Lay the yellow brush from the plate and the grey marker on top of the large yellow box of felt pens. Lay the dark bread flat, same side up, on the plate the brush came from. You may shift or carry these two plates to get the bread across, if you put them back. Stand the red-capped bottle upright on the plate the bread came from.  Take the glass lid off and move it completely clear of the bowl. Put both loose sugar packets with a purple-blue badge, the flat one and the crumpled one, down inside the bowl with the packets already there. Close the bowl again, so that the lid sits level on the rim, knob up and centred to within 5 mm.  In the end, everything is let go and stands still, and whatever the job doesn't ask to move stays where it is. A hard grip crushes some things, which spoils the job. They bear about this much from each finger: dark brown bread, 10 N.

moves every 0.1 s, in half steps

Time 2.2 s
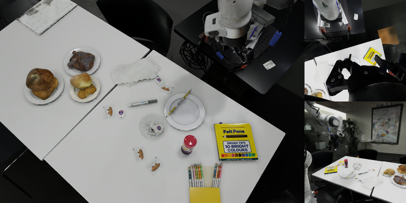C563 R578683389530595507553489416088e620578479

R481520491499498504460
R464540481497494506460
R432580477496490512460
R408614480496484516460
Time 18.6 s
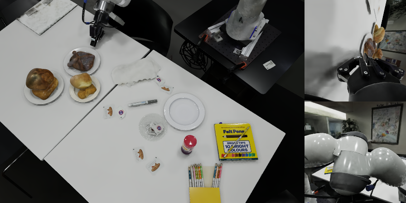C563 R424757465466556424475417450014e545655518

R480528481
R478520485
R478516485
R480516483
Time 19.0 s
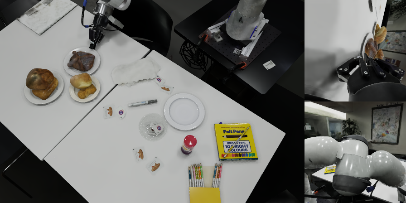C563 R422759463465555424475416451014e544658516

R483516488
R487516492
R490516499500504502485
R492516499500504502485
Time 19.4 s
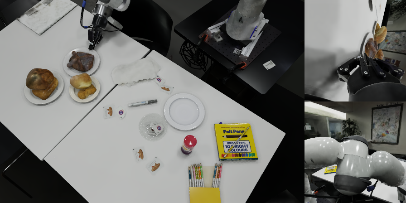C563 R421759461465555424476416451008e543659515

R492516499500502502488
R492512499500502502495
R494510499500502502495
R496508499500502500495
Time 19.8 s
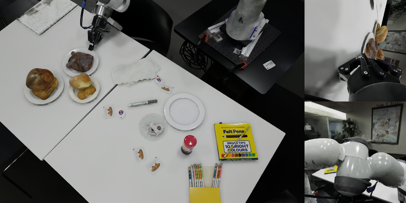C563 R420760461464554424476416451005e543661514

R499496506496502503495
R501484510491502505495
R502470514487502506495
R502458518483502508495
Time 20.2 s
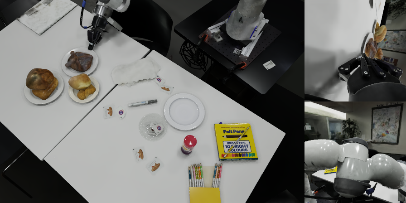C563 R420759462463552423477414454005e543662515

R501430520478500511495
R502406518474498513495e524474544
R504392515472496514495e524468544
R506388513472494514496
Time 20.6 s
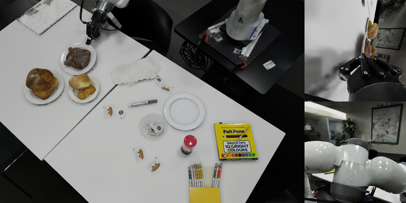C563 R418751465458541419481409464003e545662519

R511412508481494510496
R514432502489494507497
R517452494494494503497
R519460490496492501497
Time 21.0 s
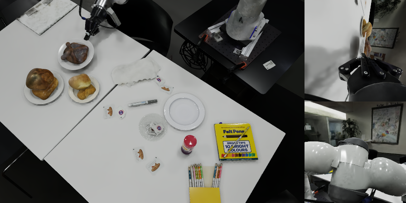C563 R417746467457536417483407469003e547661521

R519462490496492501497
R519464492498492502497
R517468496498494502497
R516476498
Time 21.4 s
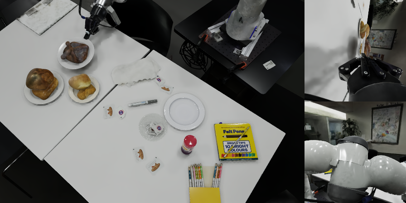C563 R418742466459534416485406469003e547660522

R514488498
R510498499
R504504497
R498504498
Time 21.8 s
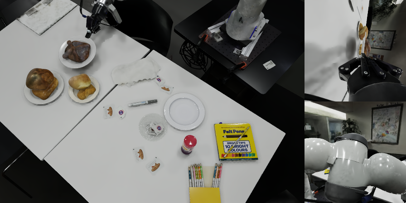C563 R420741466460534415485406469003e548657523

R496504497
R494502501
R494502501
R494502501
R494502501
R494502501
R494502501
R494502501
R502480498500498500497
R513458494500494500497
R534436484500488500497
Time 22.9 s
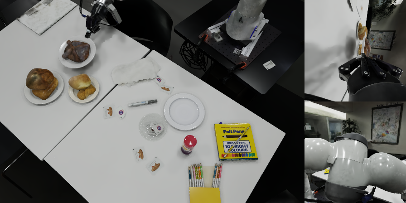C563 R420739465460533415486406470003e548656524

R557420479500482498497
R595422468503478496497
R624430462503474496497
R651452456503472494497
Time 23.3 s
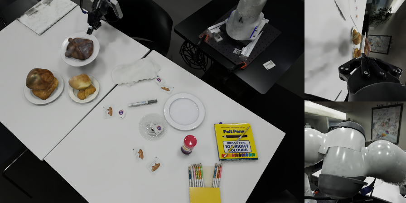C563 R427728460467532411490405469003e551647527

R668470452503472494497
R676484449504472497497
R677490447504474497497
R675490445504474499497
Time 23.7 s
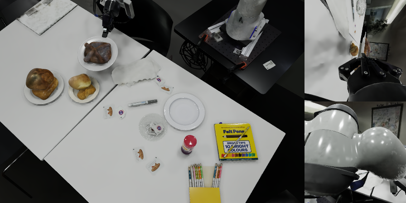C563 R448726452479532408493405469003e558638532

R671490446504474499497e553412513
R667490446506474499497e548412504
R665490445508474499497
R663488443508474499497
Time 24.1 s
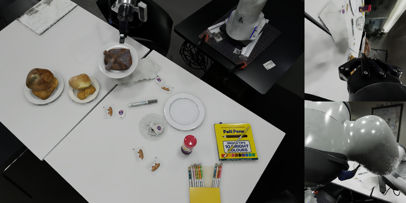C563 R469726443490532406497405468003e563630534

R661488441508474499497
R659492442510474499497
R657496442510474501497
R653502442512474502497
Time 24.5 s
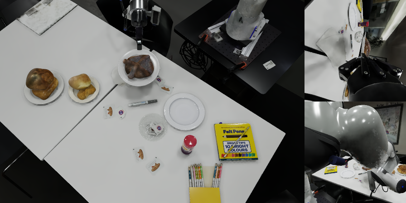C563 R490726433503532405500405468003e566624533

R649506441514474504497e520436470
R641518442514474504497e510446469
R632528445514474504497
R620544449514476504497
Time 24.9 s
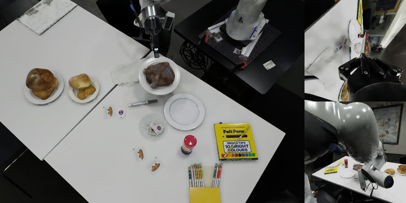C563 R510728423515534407505406466003e567620531

R607554452514476504497
R593560456517478506497
R582562458521480507497
R562546462531484510497
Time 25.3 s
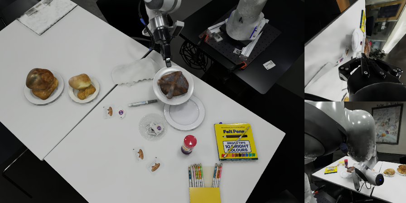C563 R523736415523540411508408461003e563619526

R545528464537488513497
R532504472539490513497
R523484479541494513497
R518470486543496512497
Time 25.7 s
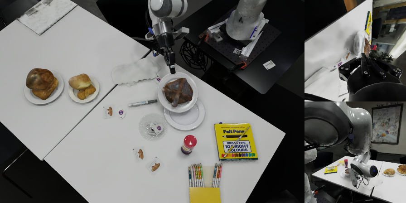C563 R527737409523552418515415450003e561615519

R517466492543498512497
R519470496539498509497
R516476500535498509497
R514482502533498508497
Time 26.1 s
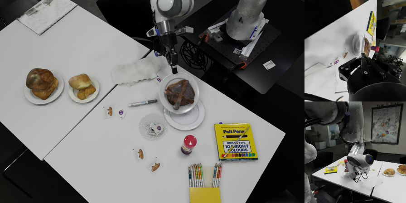C563 R528732406522564426518423439003e565604510

R510484501529500508497
R510482499527500508497
R508482497527502508497
R509480495527502508497
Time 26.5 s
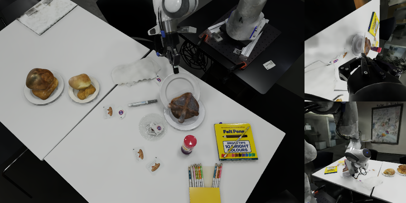C563 R530730404520571432520429432003e569597502

R507480495527502508497
R507480495527500508497
R504482497527500508497
R505482495527500508497
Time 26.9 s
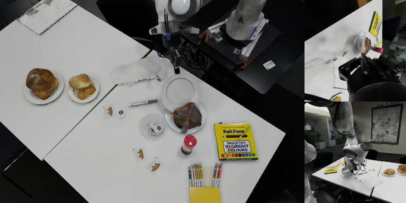C563 R530727402519577438522436427003e574591495

R505482495525502507497
R504486499521502507497
R504492503516500504497
R503496508512500504497
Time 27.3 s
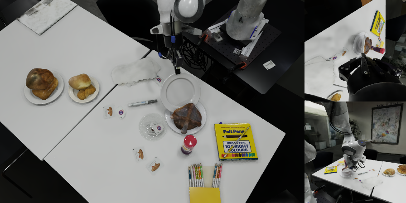C563 R530725401517581444523441422003e578588488

R503498508508500501497
R503498506506502501497
R503498504
R504498503
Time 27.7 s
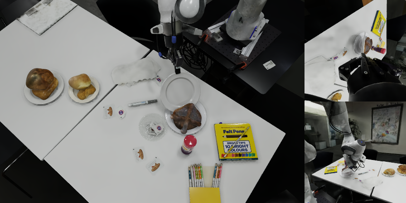C563 R530725401516582445523443421003e579587487

R502498502
hold
hold
hold
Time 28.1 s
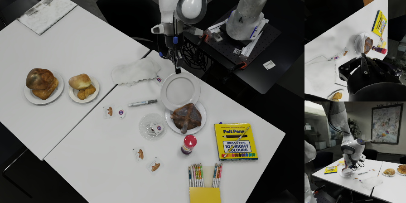C563 R531725401515583447523445420003e581586486

hold
hold
hold
hold
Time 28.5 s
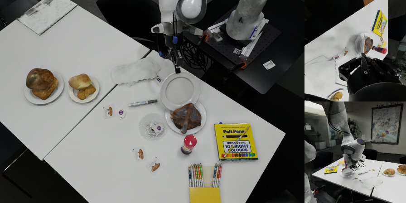C563 R530725402515583447523445420003e581586486

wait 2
R496498516
R491498537
R484498556
R481498570
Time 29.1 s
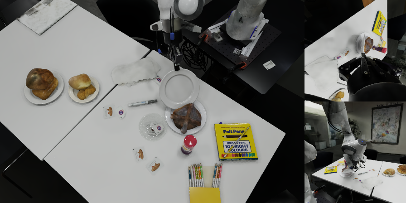C563 R529724406516582445521443420003e582586488

R478498576
R480498576502494502497
R480500578500494502497
R479500580496494501497
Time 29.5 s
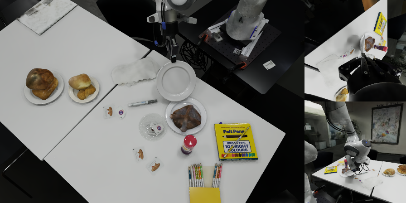C563 R526724416516581444520441421003e584585491

R469502593484494498497
R459504608470496496497
R427510609460504495497
R398514601450512495497e435590657
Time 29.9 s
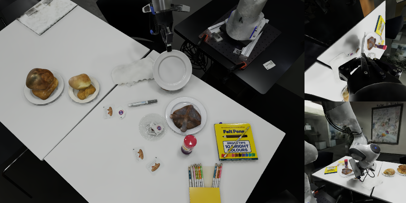C563 R520724433518575437518434427003e584588500

R366522583446520497497
R344534566446526497497
R329544556450530497497
R324552549452532498497
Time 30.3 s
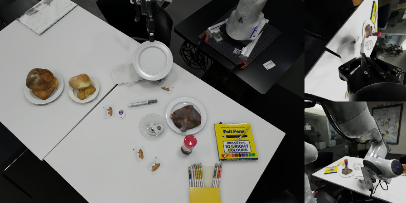C563 R499725447506558419506419442003e575602520

R320556547458534498497
R320558547462534499497
R316556546468536498497
R315554544470540496497e424640524
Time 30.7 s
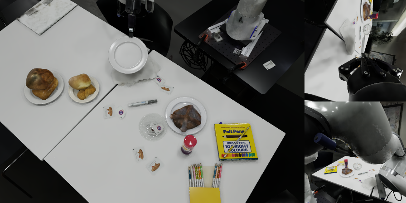C563 R473729457489543410498410457003e567621532

R313552542476542497497e425626502
R313552538482544496497
R316554536490542497497
R318558536495540495497
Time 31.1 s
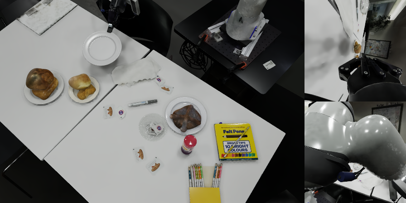C563 R450729464472534410492406467003e561633533

R332568534501532494497
R345576530503524492497
R374594520505516491497
R402612511510508489497
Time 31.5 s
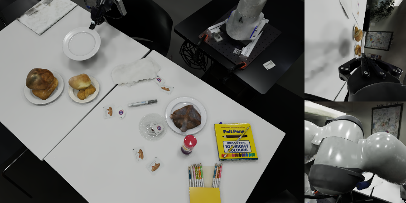C563 R425731470459533415487406470003e552645527

R440628498511502489497
R469636490511500489497
R490632485516498488497
R502624484520498487497
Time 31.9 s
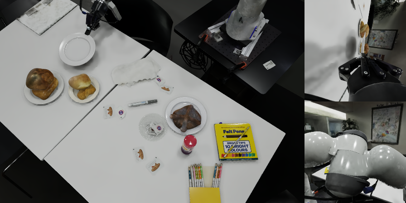C563 R419742470459537417485407466003e547654521

R506616485524498483497
R506608483531498482497
R507598481531500482497
R509590475528500486497
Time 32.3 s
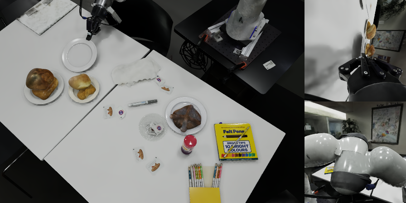C563 R419749468461545419481411460003e544656517

R514578474524500487497
R519574476522500489497
R522570487520500488497
R523568493517500490497
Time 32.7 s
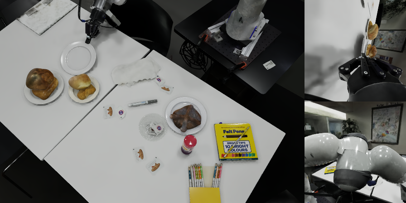C563 R418750465461547421480412457003e543656514

R525566497517500490497
R524566499517500490497
R526566499517500490497
R526566499517500490497
R525560497515498490497
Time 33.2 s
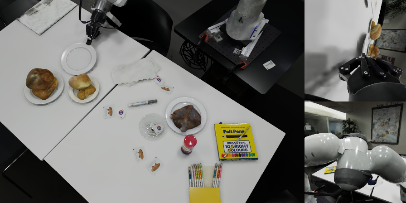C563 R419755465462551423478414454004e542656513

R519542496511498493496
R513522496504498497496
R506508499
R504500501
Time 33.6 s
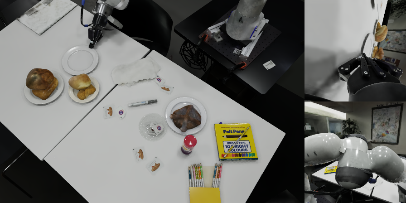C563 R421759464464555425476416451004e542657512

R502496502
R502496502
R502496502
R502496502
R502496502
R500496500
R500494500
R500494498
R500494498
R500494498
R499494496
R499494496
R499494496
R499494496
R499494496
R498496498
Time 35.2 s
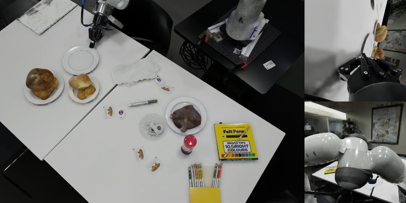C563 R421759465464555424476416451004e542656512

R498496500
hold
hold
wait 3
R498500498500500500514
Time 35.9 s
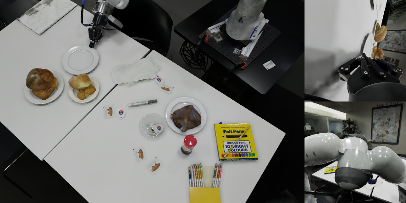C563 R421759465464554424476416451004e542656513

hold
hold
R498502500500500500496
R510502519502500498490
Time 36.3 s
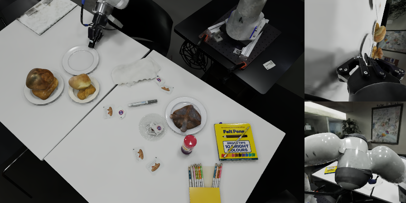C563 R421758465464554424476416452012e542656513

R520498535502500498493
R525470540508496497500
R531440538517492496500
R558422488531486494531
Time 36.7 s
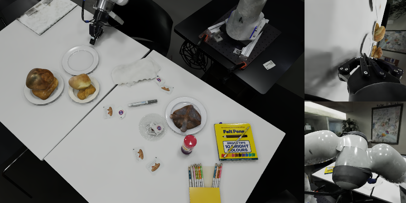C563 R423755469464555425478417449010e543651514

R587416437542480489531
R614434390550480487528
R630454370559482484519
R637468365560482486511
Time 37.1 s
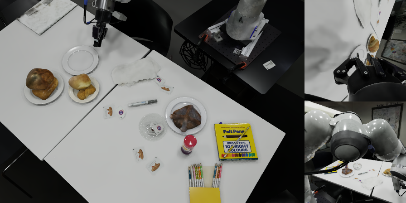C563 R435745452476569432482428433038e545631507

R638472371560484488500
R631472378560486490500
R625472381558486492500
R619474381557486495500
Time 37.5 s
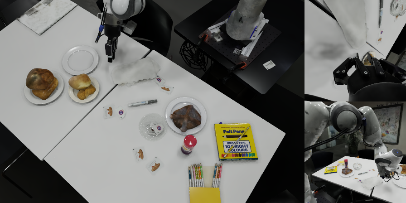C563 R455743429489586450487449415040e549615486

R612478374555486497500
R608484369553486499500
R605490365550486501500
R601494360546484500500
